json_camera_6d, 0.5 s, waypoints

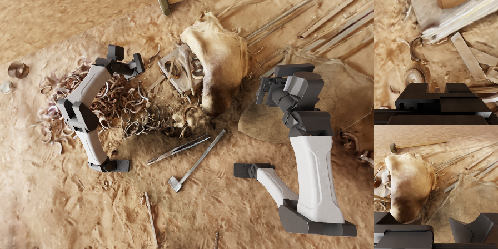R 323 -121 577, 8 -62 78, 99 -2 -11, 74. L -308 -299 867, 38 -21 90, 26 96 11, 8. Camera 794, -11 -15 -98
{"right": {"position": [0.323, -0.121, 0.577], "rotation": [-0.085, -0.786, -0.613, 0.993, -0.019, -0.114], "gripper": 0.074}, "left": {"position": [-0.308, -0.299, 0.867], "rotation": [0.888, -0.197, -0.416, 0.263, 0.959, 0.108], "gripper": 0.008}}

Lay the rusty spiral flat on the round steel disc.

{"right": {"position": [0.323, -0.121, 0.577], "rotation": [-0.086, -0.787, -0.611, 0.993, -0.019, -0.115], "gripper": 0.074}, "left": {"position": [-0.305, -0.299, 0.880], "rotation": [0.888, -0.191, -0.418, 0.262, 0.958, 0.119], "gripper": 0.000}}
